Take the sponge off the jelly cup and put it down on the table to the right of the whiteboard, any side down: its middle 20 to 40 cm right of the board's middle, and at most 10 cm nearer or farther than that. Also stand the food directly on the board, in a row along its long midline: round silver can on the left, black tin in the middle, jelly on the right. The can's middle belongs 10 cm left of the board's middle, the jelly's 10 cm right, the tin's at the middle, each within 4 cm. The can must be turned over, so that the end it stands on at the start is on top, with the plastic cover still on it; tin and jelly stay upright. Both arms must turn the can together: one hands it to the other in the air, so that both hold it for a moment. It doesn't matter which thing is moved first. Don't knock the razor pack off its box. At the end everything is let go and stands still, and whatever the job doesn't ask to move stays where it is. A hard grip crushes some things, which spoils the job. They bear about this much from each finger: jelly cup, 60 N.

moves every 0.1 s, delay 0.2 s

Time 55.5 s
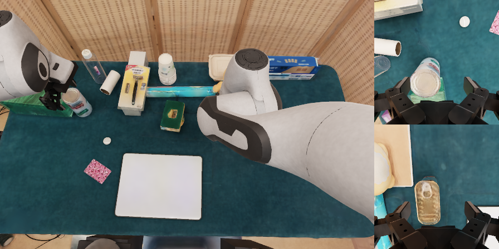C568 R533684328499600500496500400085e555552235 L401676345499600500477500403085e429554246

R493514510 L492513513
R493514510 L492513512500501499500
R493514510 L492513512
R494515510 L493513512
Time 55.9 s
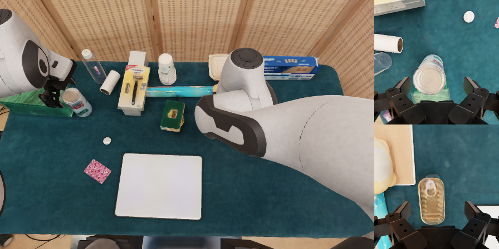C568 R532686330499600500496500400085e554554238 L399678348499600500477500403085e429556250

R494514509 L493512511499501498500
R495513507 L495510509
R496510506 L496509507
R497509505 L497508505
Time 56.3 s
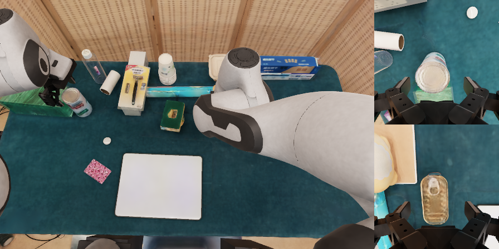C568 R531688331499600500496500400085e554555240 L397680350499600501476500403085e428557252

R498508504 L498507503
R498507504 L499507503
R498508503 L499506502
R498507503 L499505502
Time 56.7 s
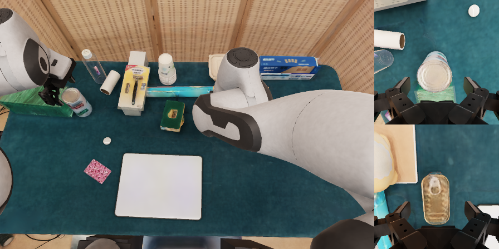C568 R530689332500600500496500400085e554555242 L397681351499600501476500403085e428558253

R498506503 L500502501
R499503502
L501498500
L501498499
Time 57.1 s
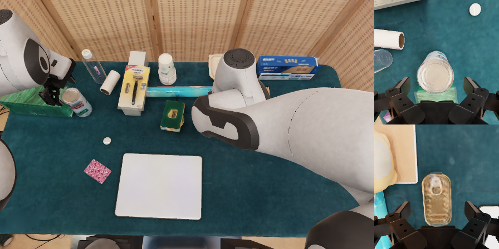C568 R530691333500600500496500400085e554556243 L396682352500600500476500403085e428559255

R501498499 L501499499
R501498499 L501499498
R501498498 L501499498
R501498498 L501499498
R501498498 L501499498
R501498498 L501499498
R501498498 L501499498
R501498498 L501499498
R501508499500497500500 L501499498
R501516499500495500500 L501499498
R500520499500495500500 L501499498
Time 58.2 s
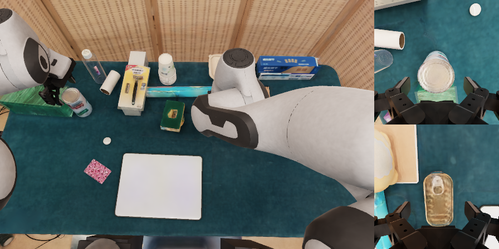C568 R529691333500600500496500400085e554556244 L396682352500600500476500403085e428559255

R500525499500495501500 L501499498
R500526498500496501500 L501499498
R500524498500497501500 L501499498
R501521498 L501499498
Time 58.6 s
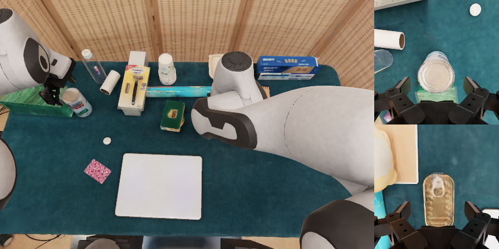C568 R529694333501600500499500400085e554557246 L396682352500600500476500403085e428559255

R502519499
R502517499
R503517499
R503516499
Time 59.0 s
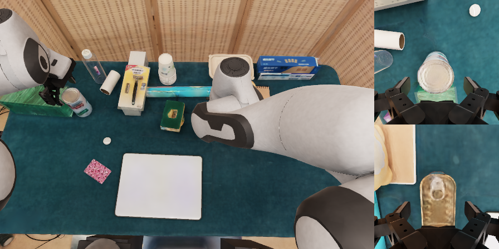C568 R529698333501600500500500400085e554559249 L396682352500600500476500403085e428559255

R503513499
R504511499
R504508500
R504507500
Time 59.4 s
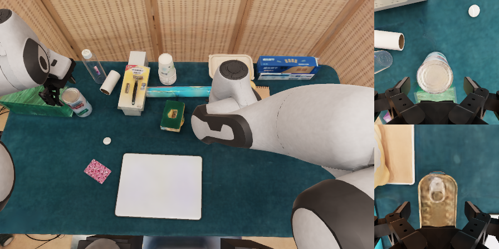C568 R529701333500600500500500400085e553560250 L396682352501600500476500403085e428558255

R504507500
R504507500
R503507499
R502505499
R500503499
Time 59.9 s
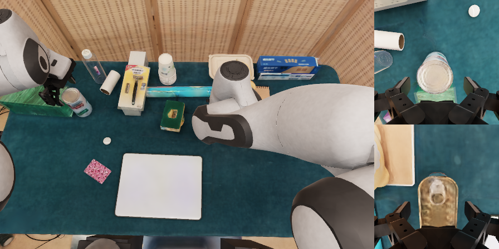C568 R530702333500600500500500400085e554560251 L396682352501600500476500403085e428558255

hold
hold
R499498500
hold
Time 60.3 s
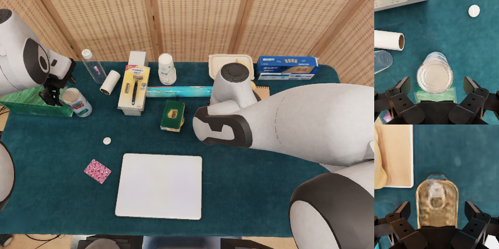C568 R530703332500600500501500400085e554561252 L396682352501600500476500403085e428558255

hold
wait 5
R500498500500500500460
R500498500500500500460
R500498500500500500460
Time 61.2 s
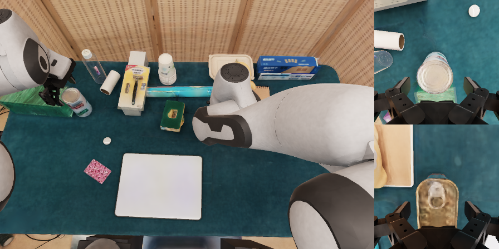C568 R530703332500600500501500400084e553561252 L396682352501600500476500403085e428558255

R500498500500500500460
R500498500500500500460
R500498500500500500460
R500498500500500500460
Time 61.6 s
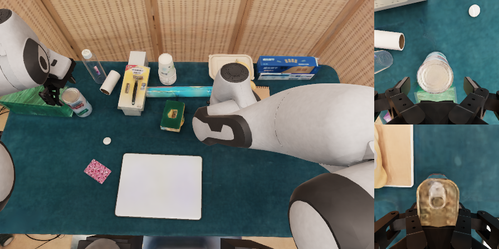C568 R530703332500600500501500400045e553561252 L396682352501600500476500403085e428558255

R500498500500500500460
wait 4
R500481500
R500463500
R493453493500495500490
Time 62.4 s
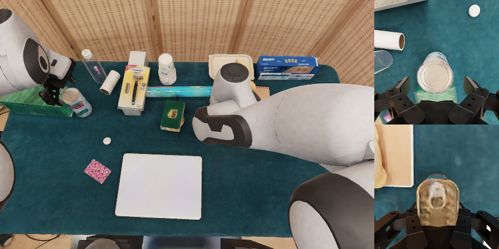C568 R530703332500600500501500400045e553560251 L396682352501600500476500403085e428558255

R485449486500490501490
R475462475500483501490
R469478465499478501490
R467493458499475501490
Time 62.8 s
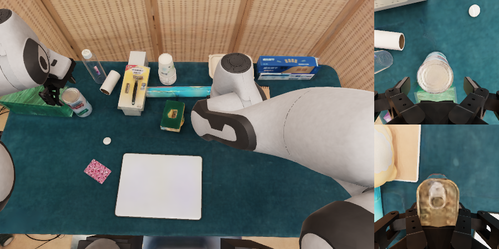C568 R528692332501600501508501400045e553556244 L396682352501600500476500403085e428558255

R467501456499474501490
R467502457499474501490
R467500460500474501490
R467498462501474502490
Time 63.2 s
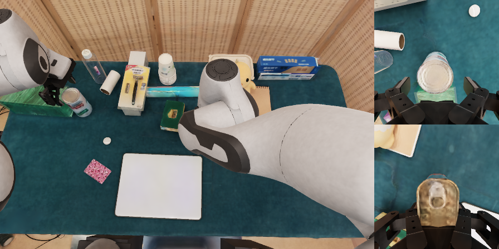C568 R519688322501600500534499406045e552553236 L396682352501600500476500403085e428558255

R467497463501473502490
R468496463502473502490
R468496463502473501490
R468496463502474501490
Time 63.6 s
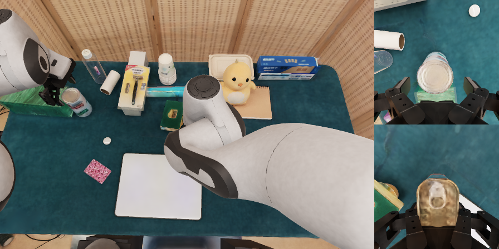C568 R509689311501600499560498420045e550552231 L396682352501600500476500403085e428558255

R468496463501474501490
R468497464501473502490
R468497464501473502490
R468497464501473502490
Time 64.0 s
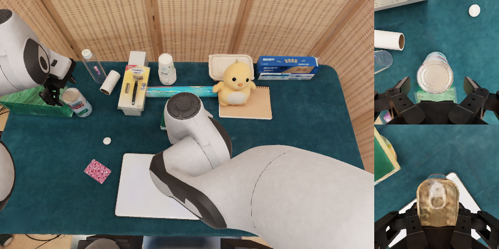C568 R499689300502600499580498440045e548551226 L396682352501600500476500403085e428558255

R468497464502474502490
R467497464502474502490
R467497464502474502490
R470501467501475502490
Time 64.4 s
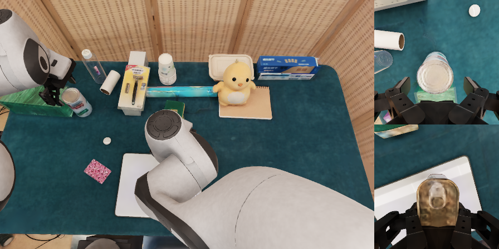C568 R490689289501600499594498466045e546550222 L396682352501600500476500403085e428558255

R474505471501476502490
R483505482501484502490
R490512490501492501490
R495517496501497501490
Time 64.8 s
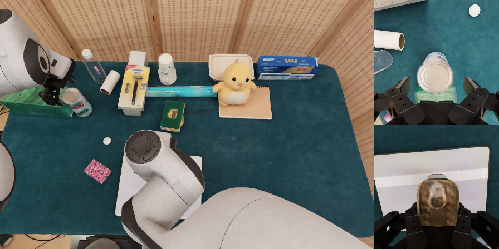C568 R481689279501600499600499491045e545550220 L396682352501600500476500403085e428558255

R496522499
R495524499
R494524500
R493522501
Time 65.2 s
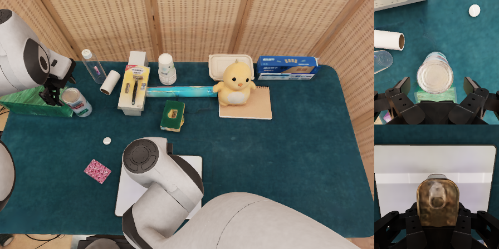C568 R480692277501600501600499497045e544550221 L396682352501600500476500403085e428558255

R494520502
R494518503
R495517504
R494516504
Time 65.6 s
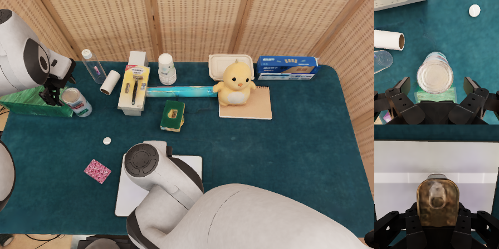C568 R480696276501600500600499498045e543551224 L396682352501600500476500403085e428558255

R494514503
R493511503
R493509503
R493508503
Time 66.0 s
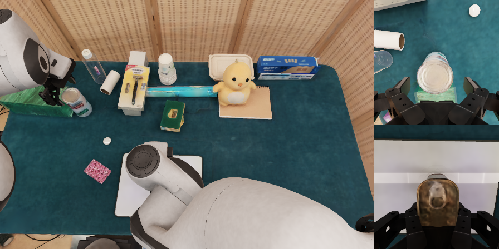C568 R481698277501600500600499498045e542552227 L396682352501600500476500403085e428558255

R493507503
R493507503
R494507503
R495505503
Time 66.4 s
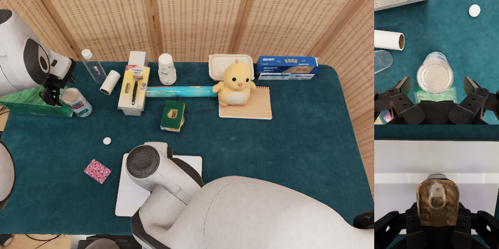C568 R480699277501600501600499497045e542552228 L396682352501600500476500403085e428558255

R496503503
R497500503
R499499502
R501498501
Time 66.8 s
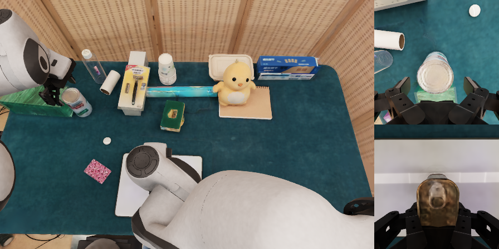C568 R479701277500600500600500496045e541553231 L396682352500600500476500403085e428558255

R502498500
R502499500
R502499499
R502499499
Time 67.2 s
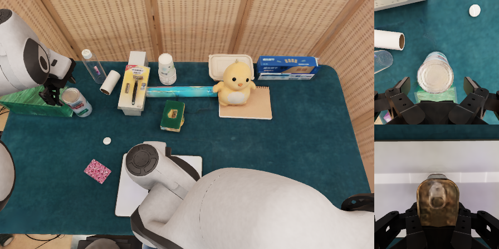C568 R478701278500600500600500496045e541553231 L396682352500600500476500403085e428558255

R502499499
R501499499
R501499498
R501499498
R501499498500500500540
R501499498500500500540
R502499499500500500540
R502499499500500500533
R502499499500500500521
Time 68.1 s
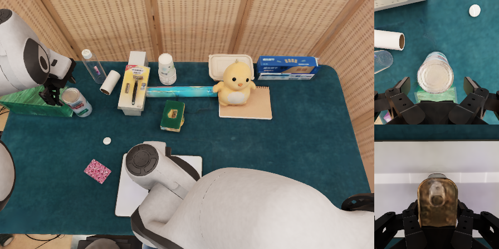C568 R478701277500600500600500496058e541553231 L396682352500600500476500403085e428558255

R502499499500500500510
R502499499
R502499499
R502500498
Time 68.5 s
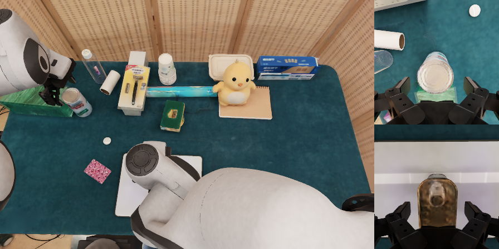C568 R478701278500600500600500496085e541553231 L396682352500600500476500403085e428558255

R502500498
R502500498
R502500498
hold
R501482499
R500464499
R502450514
R505441529501501500500
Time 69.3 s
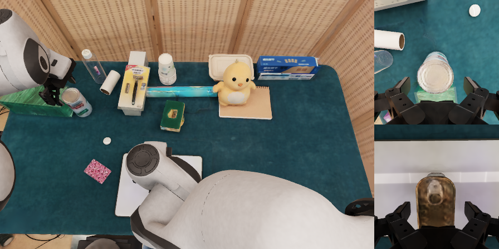C568 R479699277500600499600500496085e542553229 L396682352500600500476500403085e428558255

R506457542502502500500
R505477549501503500500
R504497552499503501500
R501508542497502500500
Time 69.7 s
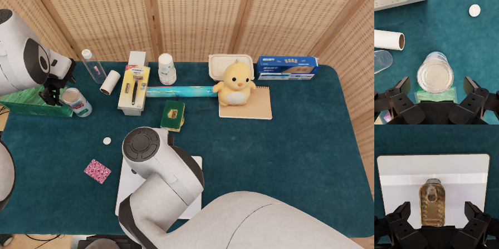C568 R481686282501600501600500495085e546550218 L396682352500600500476500403085e428558255

R500515545497502500500
R498518548497501500500
R498520554497502500500
R497519548497501500500
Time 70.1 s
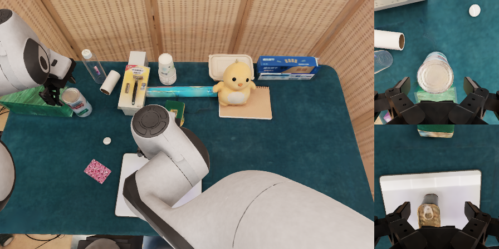C568 R484682295500600503600501490085e546550222 L396682352500600500476500403085e428558255

R498519550497502500500
R499519552497501499500
R500519556498501499500
R500518549
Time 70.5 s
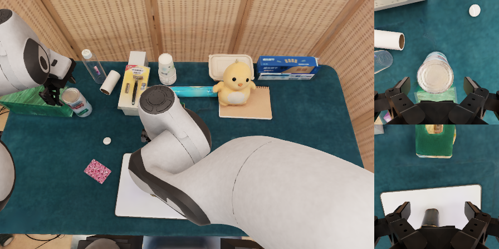C568 R486684306499600502599501487085e546552231 L396682352500600500476500403085e428558255

R501520550498501499500
R501521550498501499500
R502521550498501499500
R502520548498501498500
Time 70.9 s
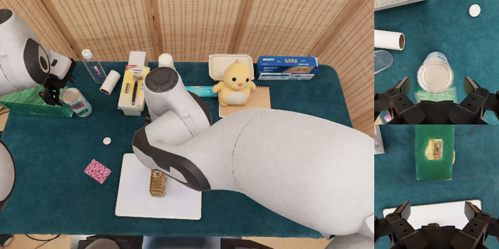C568 R487686318499600502599502485085e545555240 L396682352500600500476500403085e428558255

R501520538
R500519534
R500518530499500498500
R500517528
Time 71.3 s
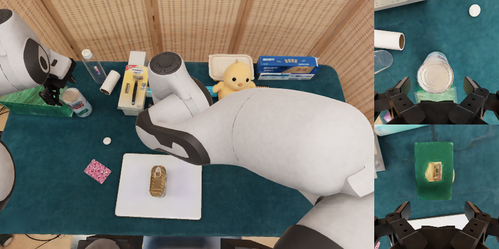C568 R488687328498600501598502482085e545559247 L396682352500600500476500403085e428558255

R501517526
R502517524
R502517523
R502518523
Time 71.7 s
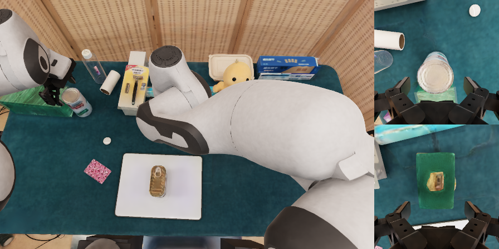C568 R488688332498600501598502481085e545561250 L396682352500600500476500403085e428558255

R502518523499499498500
R502517521
R502517518
R501517516
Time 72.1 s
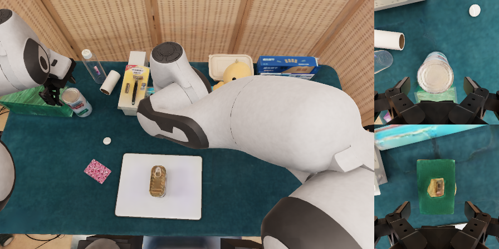C568 R488688335498600501598502481085e545562252 L396682352500600500476500403085e428558255

R501516514
R501516513
R500515511
R499513507
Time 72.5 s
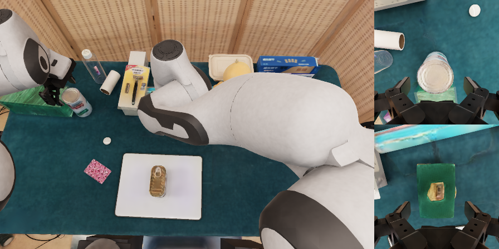C568 R489689337499600501598501481085e545563253 L396682352500600500476500403085e428558255

R498509503
R498504500
R498499498
R499496498
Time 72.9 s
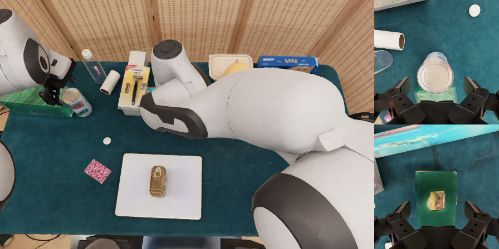C568 R489693340500600499598500482085e544566257 L396682352500600500476500403085e428558255

R500495498
R502496498
R503496498
R503496497
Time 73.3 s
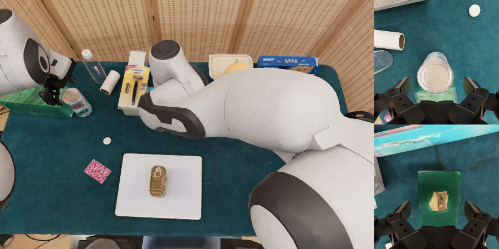C568 R488693340500600499598500483085e544566258 L396682352500600500476500403085e428558255

R503496497
R502496497
R502497497
R502499496
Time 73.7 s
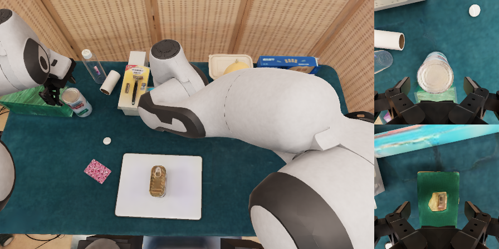C568 R488693340500600500598500483085e544566258 L396682352500600500476500403085e428558255

R501501496
R501502496
R501501497
hold
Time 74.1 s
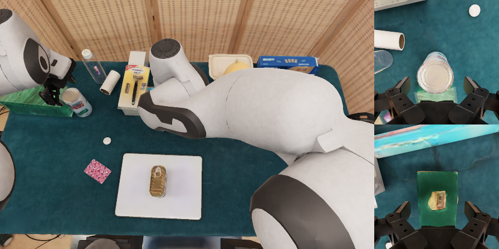C568 R489692340500600500598500482085e544566257 L396682352500600500476500403085e428558255

hold
hold
hold
R499501501
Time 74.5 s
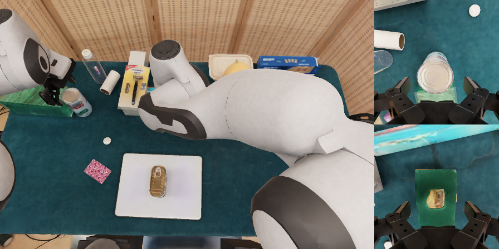C568 R489692339501600499598499482085e544565257 L396682352500600500476500403085e428558255

R499501501
hold
hold
R499510502
R498517502
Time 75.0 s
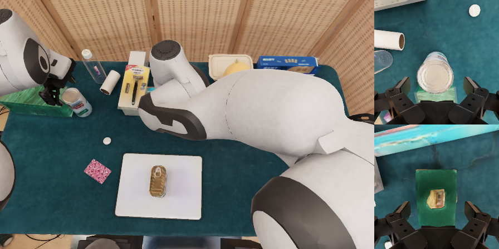C568 R489692339500600500598500482085e544565256 L396682352500600500476500403085e428558255

R498523503500499500500
R498523504
R497524504
R497522505
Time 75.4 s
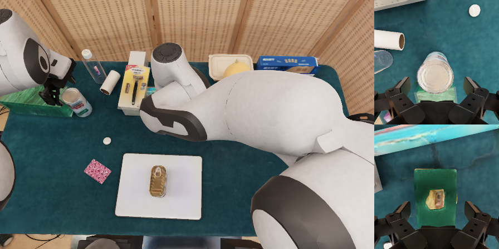C568 R489694339500600500598500482085e544566257 L396682352500600500476500403085e428558255

R497521504
R497520504
R497519504
R497519504
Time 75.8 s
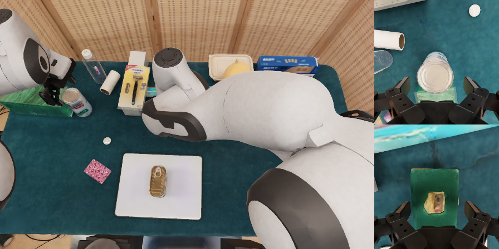C568 R489698338500600500598500482085e543567259 L396682352500600500476500403085e428558255

R497518504
R497515505
R497513505
R497510505
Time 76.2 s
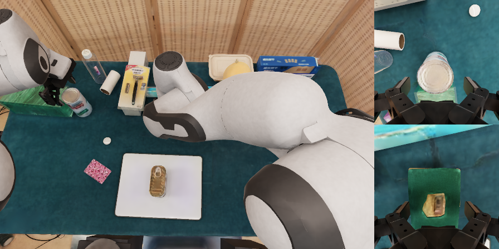C568 R489701338500600500598500482085e543568260 L396682352500600500476500403085e428558255

R497509505
R497509505
R497509505
R497508505
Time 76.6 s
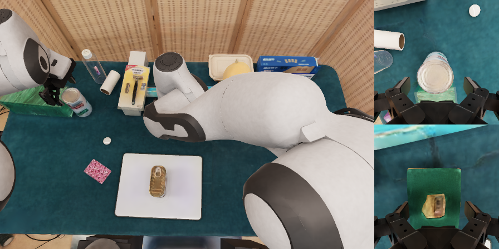C568 R489702338500600500598500482085e543569260 L396682352500600500476500403085e428558255

R497507505
R497503506
R497501506
R498499504
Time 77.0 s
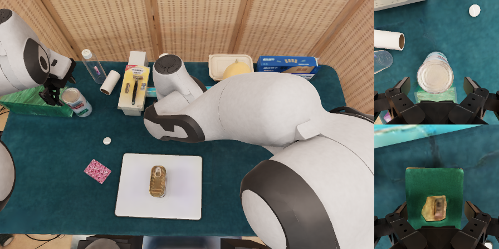C568 R489704338500600500599500483085e542570261 L396682352500600500476500403085e428558255

R500498501
R501498499
R501499498
R502499498
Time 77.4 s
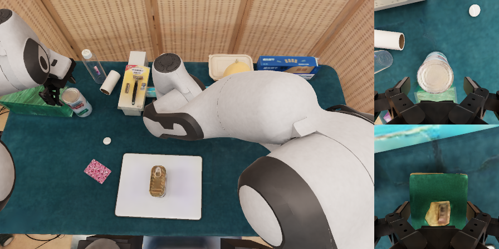C568 R488704340500600500599500483085e542571262 L396682352500600500476500403085e428558255

R502499498
R501499498
R501498498
R501498499
R501498499
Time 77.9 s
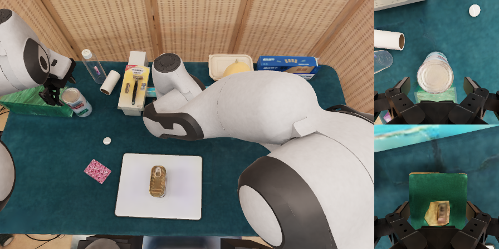C568 R488704340500600500599500483085e542571262 L396682352500600500476500403085e428558255

R500498499
R500498499500500500460
R500498499500500500460
R500498499500500500460
R501498499500500500460
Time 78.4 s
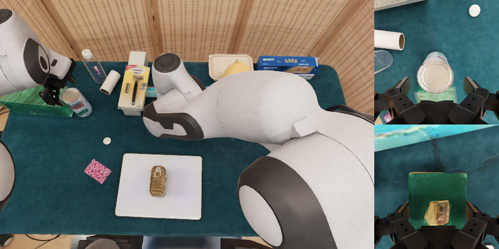C568 R488704339500600500599500483082e542571262 L396682352500600500476500403085e428558255

R500502498500500500460
R500502498500500500460
R500502498500500500460
R501502498
